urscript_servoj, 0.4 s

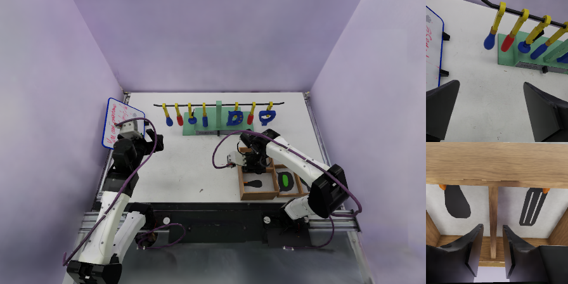R joints 35 83 65 -70 -4 -56, 197 -186 110, -2 8 -100, 100 2 -2, 26. L joints -7 38 40 -18 -2 -18, 279 267 254, 96 -8 -26, 0 -96 28, 88. Camera -165 7 950, 52 1 -86, 0 -100 -1
servoj([0.6053, 1.4545, 1.1320, -1.2211, -0.0735, -0.9762]) # right
rq_move(179) # right
servoj([-0.1240, 0.6679, 0.7041, -0.3058, -0.0402, -0.3158]) # left
rq_move(0) # left

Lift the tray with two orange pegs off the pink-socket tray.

servoj([0.6055, 1.4469, 1.1021, -1.1849, -0.0724, -0.9759]) # right
rq_move(180) # right
